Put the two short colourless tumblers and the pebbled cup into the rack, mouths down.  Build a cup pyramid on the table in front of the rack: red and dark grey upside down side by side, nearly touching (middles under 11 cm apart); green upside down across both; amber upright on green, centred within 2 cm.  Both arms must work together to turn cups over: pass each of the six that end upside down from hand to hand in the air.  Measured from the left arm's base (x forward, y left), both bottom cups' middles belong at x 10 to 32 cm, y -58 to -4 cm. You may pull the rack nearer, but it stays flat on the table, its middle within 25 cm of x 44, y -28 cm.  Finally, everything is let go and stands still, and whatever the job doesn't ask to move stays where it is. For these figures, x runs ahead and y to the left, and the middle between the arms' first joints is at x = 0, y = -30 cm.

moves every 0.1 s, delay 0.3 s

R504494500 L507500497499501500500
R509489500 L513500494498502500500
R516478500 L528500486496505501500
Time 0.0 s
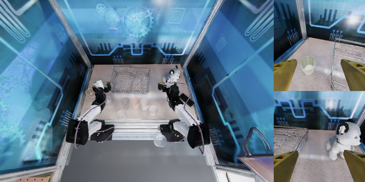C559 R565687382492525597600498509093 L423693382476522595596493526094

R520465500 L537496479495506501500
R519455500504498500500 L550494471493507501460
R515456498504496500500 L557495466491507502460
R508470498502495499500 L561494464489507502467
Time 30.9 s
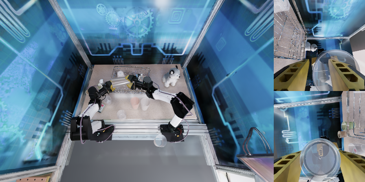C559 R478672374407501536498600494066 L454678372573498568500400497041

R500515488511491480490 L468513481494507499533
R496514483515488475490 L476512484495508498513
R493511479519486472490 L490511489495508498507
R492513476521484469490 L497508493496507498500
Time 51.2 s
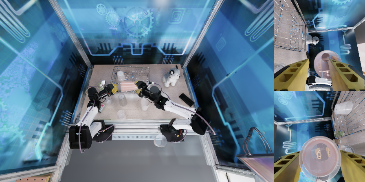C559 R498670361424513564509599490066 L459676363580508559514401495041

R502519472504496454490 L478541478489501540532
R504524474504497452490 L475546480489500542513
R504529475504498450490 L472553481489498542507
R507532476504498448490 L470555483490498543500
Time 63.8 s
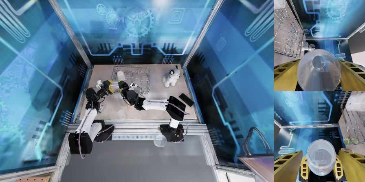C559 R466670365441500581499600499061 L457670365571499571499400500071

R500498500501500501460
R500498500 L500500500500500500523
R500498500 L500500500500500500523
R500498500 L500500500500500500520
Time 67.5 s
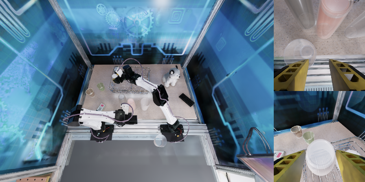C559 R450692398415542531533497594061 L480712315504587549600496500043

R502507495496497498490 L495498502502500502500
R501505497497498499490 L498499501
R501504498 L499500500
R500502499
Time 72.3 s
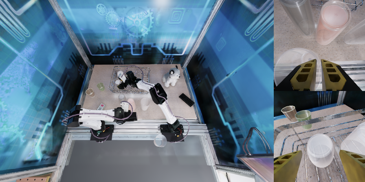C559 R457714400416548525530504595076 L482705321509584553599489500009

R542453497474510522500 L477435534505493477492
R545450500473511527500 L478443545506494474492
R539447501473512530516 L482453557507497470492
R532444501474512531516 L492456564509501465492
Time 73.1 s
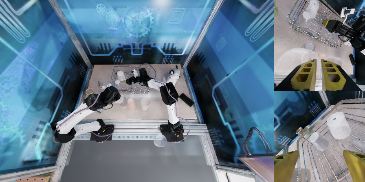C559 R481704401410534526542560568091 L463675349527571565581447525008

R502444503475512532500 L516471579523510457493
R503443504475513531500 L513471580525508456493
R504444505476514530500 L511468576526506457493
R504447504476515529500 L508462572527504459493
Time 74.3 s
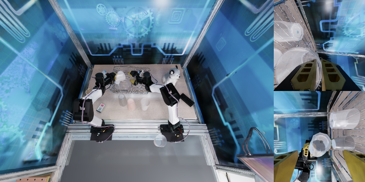C559 R483694403410508542507600495091 L456684404557520580513402515008

R501465499507502506500 L507471499510505496493
R501476500505501504500 L507471499510505496493
R500491501502501502500 L506473499509504497493
R499502502 L505476500509503498493
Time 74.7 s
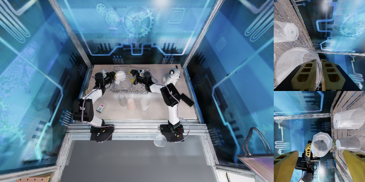C559 R483687402410502544501600498091 L457682404558517580512401512008

R499504501 L503480501507502499493
R499504501 L501483501506501499493
R499504501 L501488501504500500493
R499504501 L500493501
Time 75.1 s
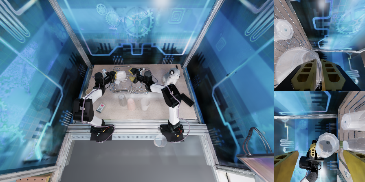C559 R483684402411499545499600500091 L458679403561512578509401507008

R499504501 L499497501
R499504501
R499504501
R499504501
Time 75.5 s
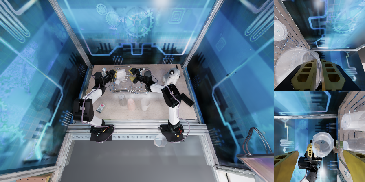C559 R483684402411499545499600500091 L458676404562509578509400504008

R499504500
R495503502
R490503503498499501500
R479502506498499502500
R471506508497499502500
R467511509497500502500
R468513509498501501500
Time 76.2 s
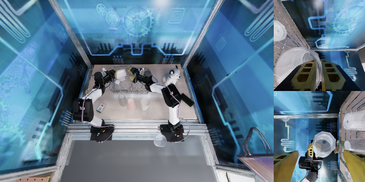C559 R481681403410497544497600502091 L459676404562508578509400504008

R476512509
R482510509499502500500
R491509509
R496510508
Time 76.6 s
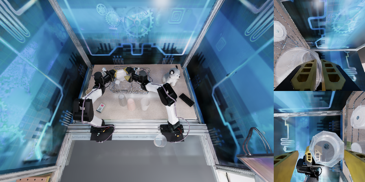C559 R469682404410494542494600502091 L458676404562508578509400504008

R498509506 L501502499
R499509505 L501501498
R499509505 L501501499
R499509505 L501502499
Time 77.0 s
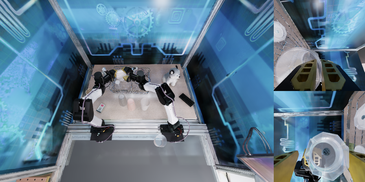C559 R467682405410493543494600503091 L458676404561508579509400503008

R499509504
R500507502
R500505500
R500503500
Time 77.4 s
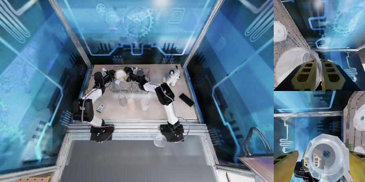C559 R467683406410494544494600502091 L458676404561509578509401504008

R500502500
hold
hold
hold
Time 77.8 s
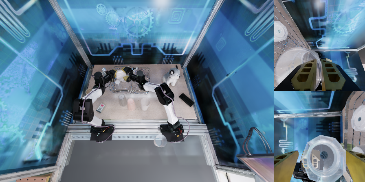C559 R467684406410495544495600501091 L458676404561509578509401504008

hold
R500501500500500500460
R500501499500500500460
R500499499501500500460
R500498499501500500460
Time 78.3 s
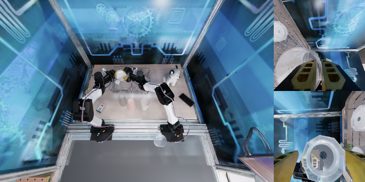C559 R467685406410496544495600501074 L458676404561509578509401504008

R500498499501500500460
R500498499501500500460
R500498499 L500501499500500500535
R500498499 L500501499500500500535
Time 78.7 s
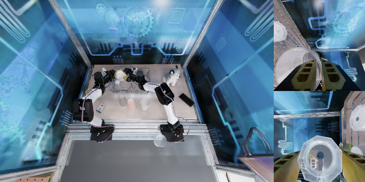C559 R467685406410496544495600500071 L458676404561509578509401504008

R500498499 L500501500500500500525
R500498499 L500503500
R500497499 L500505500
R500497500 L500505500
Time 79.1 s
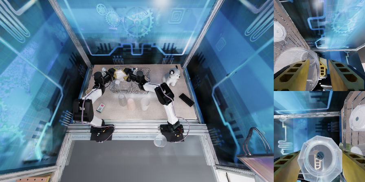C559 R467685406410496544496600500071 L458675404561508579509400502041

R501498500 L500505500
R502498500 L495505497
R504498501 L490504494
R506498502502499499490 L480505487498501502500
R509498503503499498490 L471505482499502503500
R510498502507497493490 L465510479498505509500
R512498502510495489490 L465518477497508515500
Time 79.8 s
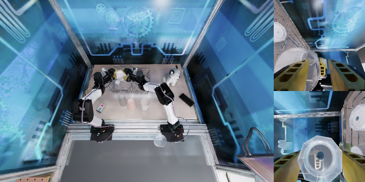C559 R467685406410496544496600500071 L456675403561508579510400503041

R512496501516492482490 L468530480495511523500
R511490499520489478490 L472536484495514529500
R508481496525487474490 L476536488496517534500
R507474493528485473490 L476538490496518536500
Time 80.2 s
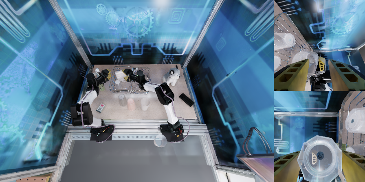C559 R469690407410503543506600506071 L441676398559514579522402500041

R507472491529483472490 L475548490494518537540
R509472490529483471490 L474556487491517537540
R511474490529483470490 L473557486491517537532
R513479489527484470490 L471553486491516538513
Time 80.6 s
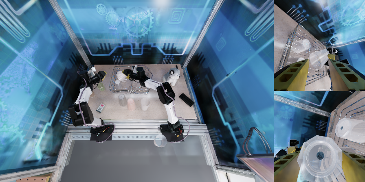C559 R469691408409521535532591528071 L432681398559533574556418493060

R514484489526484469490 L469551487492515538507
R514490490525485468490 L467550487492515539500
R514498492525486467490 L465549487492514538500
R514510494523487465490 L464547488492514538500
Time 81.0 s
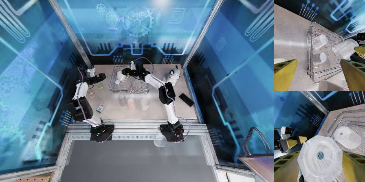C559 R471685408412537530548567557071 L423692397550556566582445484092

R511530493520488464490 L466542489493512534500
R510542492517489464490 L469537490493511531500
R510544493514491469490 L475531491493508523500
R510538497513492474490 L481529491493506517500
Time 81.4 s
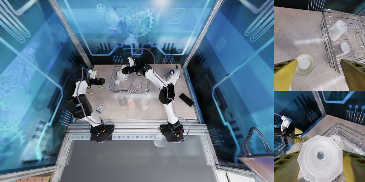C559 R473678409421551535555531578071 L413703395533573560594480473092

R509526500510494483490 L488525492492503509500
R507520501506496488490 L492523492492501504500
R505517500502498493490 L496521493492500501500
R503514498500499495490 L498520493493499499500
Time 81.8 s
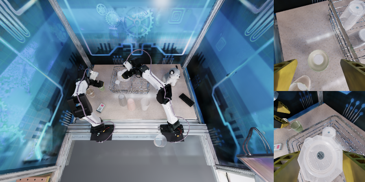C559 R475688407434565538553505585071 L407706395520578559594501466092

R502514497498499497490 L499520493493499498500
R501510497498499498490 L499520493493499497500
R501509497 L500518493493499497500
R501508497 L500512494495499498500
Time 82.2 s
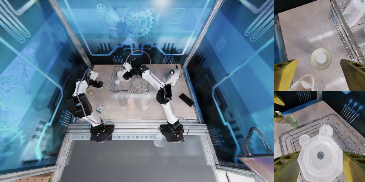C559 R476691408437567539552499586071 L406708394518580558594504465092

R501507498 L501506494497500498500
R500504498 L501503495
R500502499 L501502496
R500502499 L502500497
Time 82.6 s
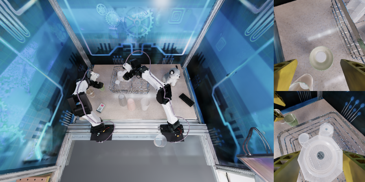C559 R476692407437568539552499586071 L406711394519581555594501466092

R500502499 L503500499
R500502499 L502499500
R500502499 L502499501
R500502499 L502499501
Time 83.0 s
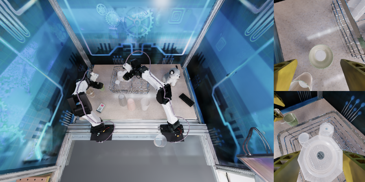C559 R476692407437568539552499586071 L406712393519582554594500466092

R500502499 L502499501
R500502499 L502499501
R500502499 L502499501
hold
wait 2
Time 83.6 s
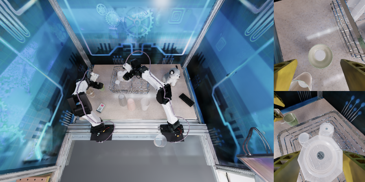C559 R476692407437568538552499586071 L406712393520582554594500466092

hold
hold
hold
hold
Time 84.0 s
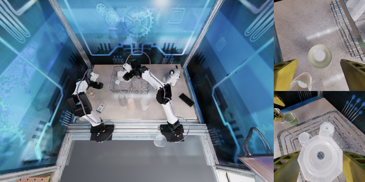C559 R476693407437568538551499586071 L406712393520582554594499466092

R500505500500500501490 L500502501
R500512501501500503490 L501504501
R498525503502500504490 L503512503
R494524508506501508490 L504517506
R489515513509501510490 L503523511
R485509518511501511490 L504526515
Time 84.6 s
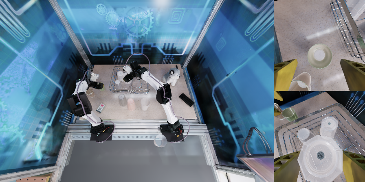C559 R477705404440573532550503586071 L406713392520582553594499466092

R485499520511501510490 L503523517502498501500
R487500518510501509490 L501518516503498502500
R490500514507501507490 L498510515503497502500
R493500510505501505490 L497506512503497502500
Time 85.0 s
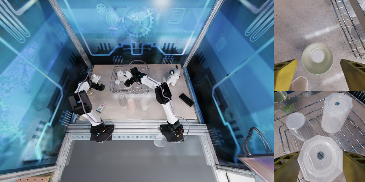C559 R476716405438570534550503587071 L409722393522583551593497464092

R495500509503502503490 L496503510502496502500
R497500509503502502490 L497502507502497502500
R497500509503502502490 L497502506501497502500
R497500509503502502490 L497503504500497502500
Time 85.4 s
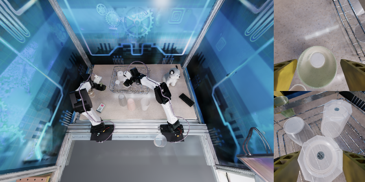C559 R474717406434567535549502587071 L409724396522582553593498463092

R498500509503502502490 L497503504500497502500
R498500509503502502490 L497503504500497502500
R499500508503502501517 L497502504500497501460
R500500506502502501517 L497501502500498501460
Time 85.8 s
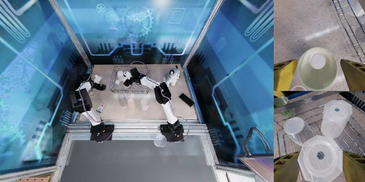C559 R474717407434566535549502587071 L409724396522582553593499464092

R501500505501503500515 L498500501500498501460
R503498502 L499500501500499500460
R503497501 L499500500500500500460
R503498500 L499500500500500500460
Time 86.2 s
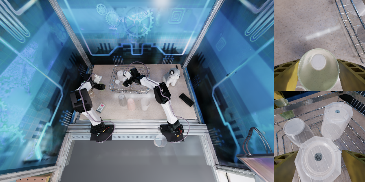C559 R472718408433564537549501587086 L409725397520582553594500466071

R502497499
R502497499
R501497498
R501497498
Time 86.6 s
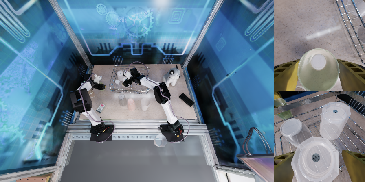C559 R473718409434564539551500586086 L409725397520582554594500466071

R501497498
R501497498
R501498498
R501498498
R501498498
R502493497 L500496500
R504487497 L501492500
R506475495 L501480500
R509462494500500502500 L501468500500500498490
R510449491498502507500 L502449500500498494490
